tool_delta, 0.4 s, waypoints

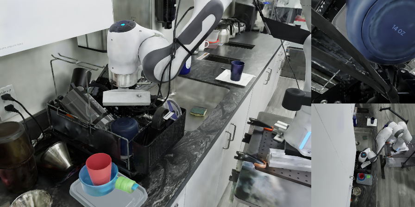R -108 484 747, -7 98 18, -99 -5 -10, 7. Camera 776, 0 49 87, 100 -1 0

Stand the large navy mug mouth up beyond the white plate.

R462474363475487505493
